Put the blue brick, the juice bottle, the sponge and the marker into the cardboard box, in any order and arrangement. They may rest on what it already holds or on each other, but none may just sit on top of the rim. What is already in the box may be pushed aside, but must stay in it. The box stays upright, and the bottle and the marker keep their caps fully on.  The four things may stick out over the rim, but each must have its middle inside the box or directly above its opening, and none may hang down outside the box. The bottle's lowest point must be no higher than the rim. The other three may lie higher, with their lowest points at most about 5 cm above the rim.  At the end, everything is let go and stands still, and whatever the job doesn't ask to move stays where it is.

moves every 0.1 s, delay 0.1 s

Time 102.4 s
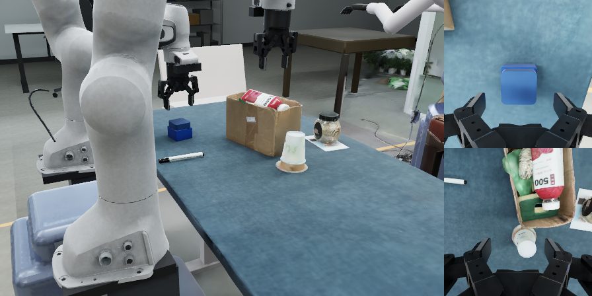C523 R537565538498600502588501547068e480474435 L463609582501600500418501443085e396467530

R487499443498507498500
R487500441498507498500
R487500437498508498500
R488500445498507498500
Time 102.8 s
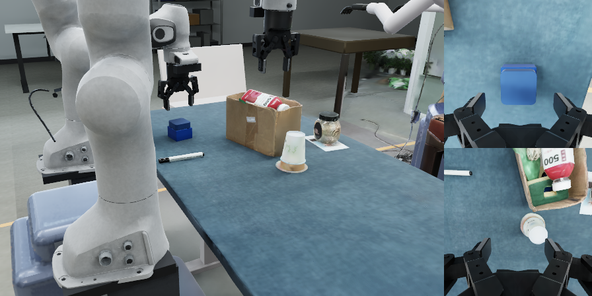C523 R536564526498600501591501541068e468470432 L463609582500600500418500443085e396467530

R488500444498507498500
R487500443499508499500
R487501439500509499500
R487501448500507499500
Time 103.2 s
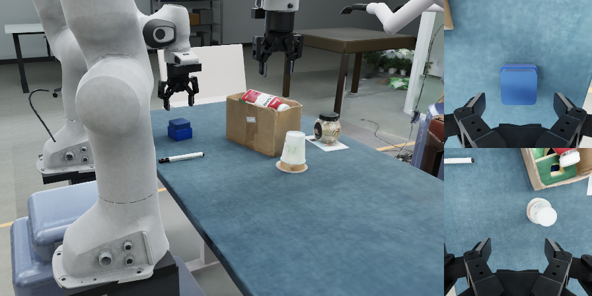C523 R536564513499600500594501535068e456468430 L463609582500600500418500443085e397467530

R486501447500507499500
R484501447500508499500
R483501443500509499500
R483501452500507500500
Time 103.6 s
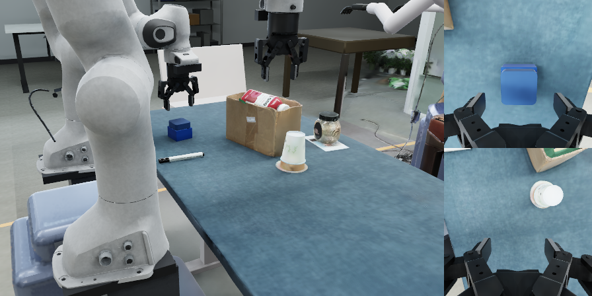C523 R537564500500600500596500527068e447468428 L463609582500600500418500443085e397467530

R482500451500507500500
R480500450501507500500
R479501446501508501500
R479501454501507501500
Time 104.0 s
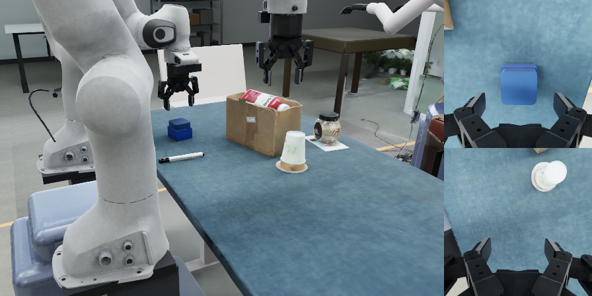C523 R537564488501600499598500521068e439469426 L463609582500600500418500443085e397467530

R479500453501507501500
R478500452502508501500
R478501450502508501500
R479501457502507501500
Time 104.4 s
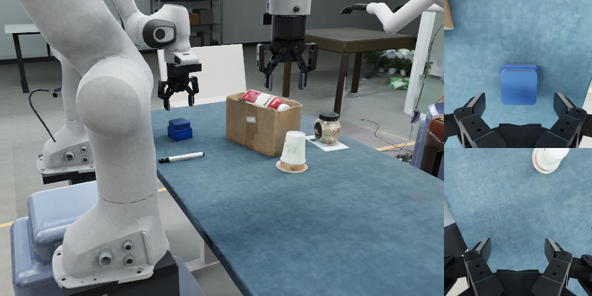C523 R536564475501600498599500513068e432471424 L463609582500600500418500443085e397467530

R479501461502506501500
R480502466502505501500
R481502468502505501500
R482502471502504501500
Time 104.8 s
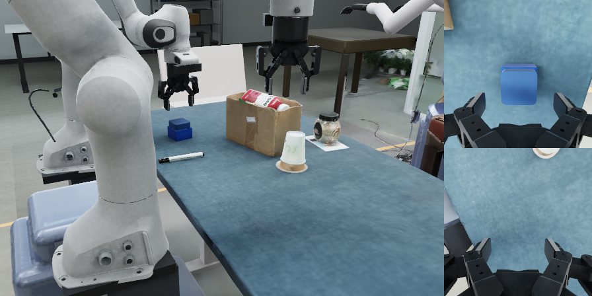C523 R535564465500600499600500507068e427472422 L463609582500600500418500443085e397467530

R482502474501504501500
R483502476501503500500
R484501478
R484501479501502500500
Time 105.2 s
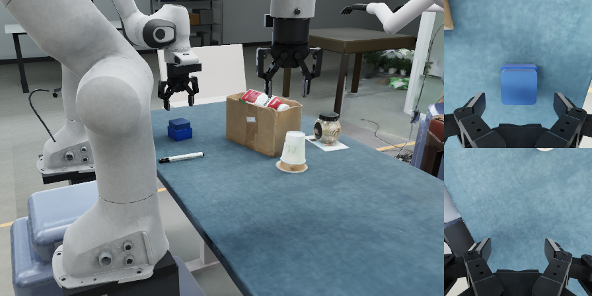C523 R535564460500600499600500504068e425473421 L463609582500600500418500443085e397467530

R484501479
R484502479500502501500
R484502481
R485502484
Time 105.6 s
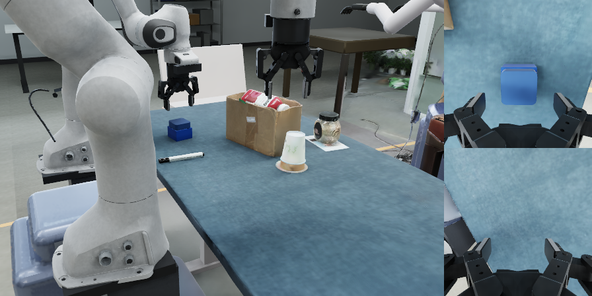C523 R534564457500600500600500502068e423474420 L463609582500600500418500443085e397467530

R485502487
R485502488
R485502488
R485502488
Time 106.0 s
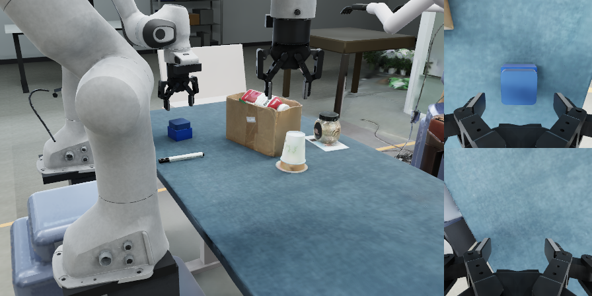C523 R534564457500600500600500502068e422474420 L463609582500600500418500443085e397467530

R488500490
R492498494
R496496499
R498497503
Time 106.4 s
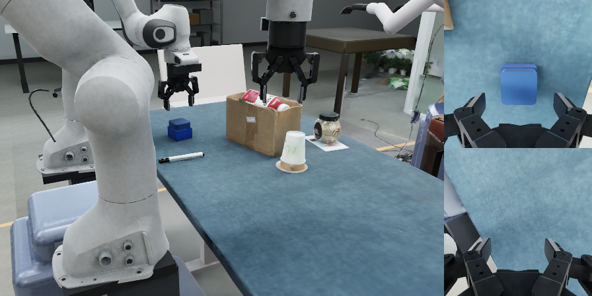C523 R531565453499600498600501502068e419475421 L463609582500600500418500443085e397467530

R500498504
R501500504
R501502503
R502502502
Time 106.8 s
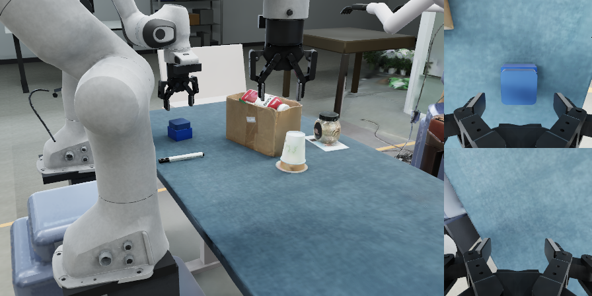C523 R530564453500600499600500502068e417476421 L463609582500600500418500443085e397467530

R502502501
R502501501
R502501501
R502501502
R502501502
R502501502
R502501502
R502501502
R502500502
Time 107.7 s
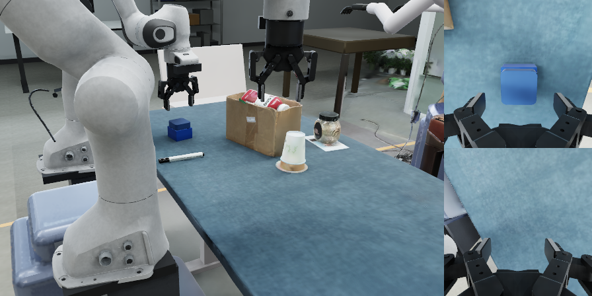C523 R530565453500600499600500501068e417476421 L463609582500600500418500443085e397467530

R502499502
R502498502
R502498501
R501499501
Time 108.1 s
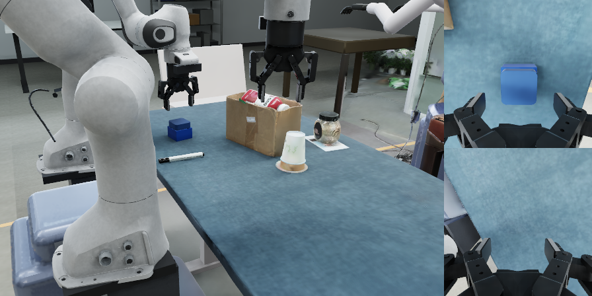C523 R530565454499600500600501502068e418476421 L463609582500600500418500443085e397467530

hold
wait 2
L499511500
L499520501
L498528501
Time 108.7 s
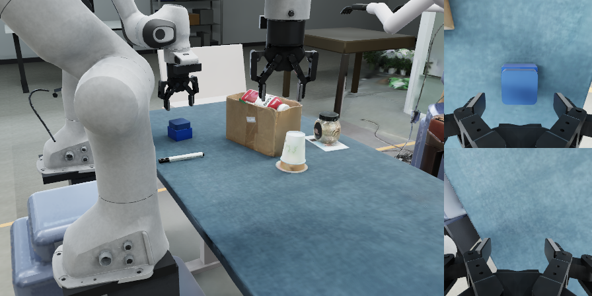C523 R531564454500600500600500502068e418476421 L463609583501600500418501443085e397467530

L498527501
L499528501
L500526501
L501524501
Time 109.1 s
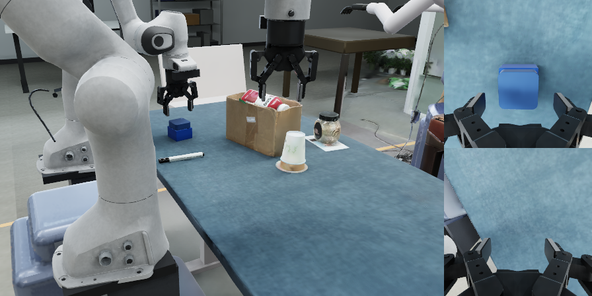C523 R531564454500600500600500502068e418476421 L463615583502600501418502443085e402467533

L502522500
L502520500
L503519500
L504518500
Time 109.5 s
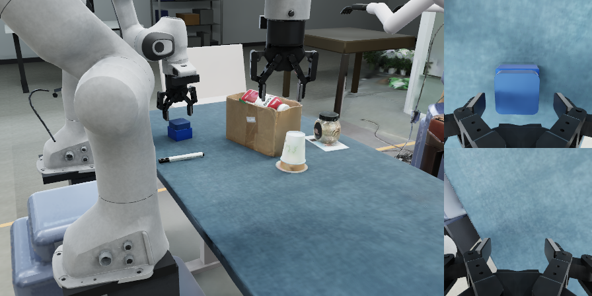C523 R531564454500600500600500502068e418476421 L462619583502600501418502443085e407468536

L504518500
L504515500
L504513500
L505510500
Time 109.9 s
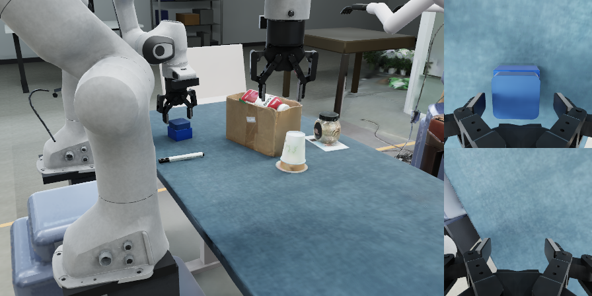C523 R531564454500600500600500502068e418476421 L462621583502600501418502443085e410468538

L505508500
L505508501
L505508501
L504507501
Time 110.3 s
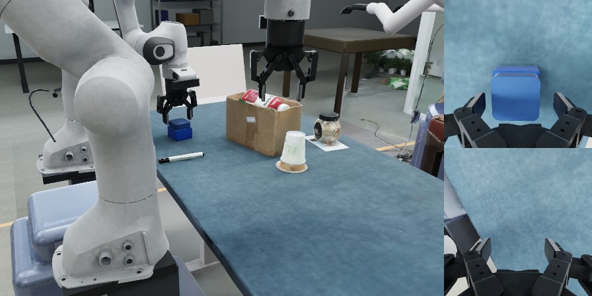C523 R531564454500600500600500502068e418476421 L462622583502600500418501443085e411468539

L503506501
L502504501
hold
hold
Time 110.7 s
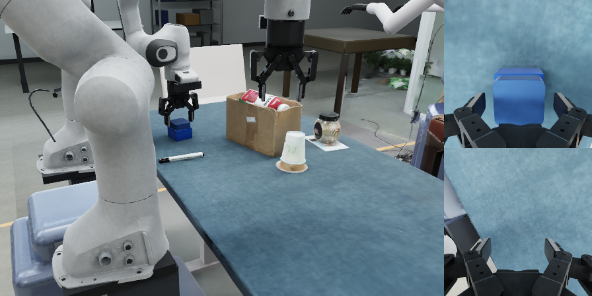C523 R531564454500600500600500502068e418476421 L463624583500600500418500443085e414469541

L499498499
L499497499
L499497499
L499497498
L499497498
L499497498
L499497498
L499497498
L499498498500500500460
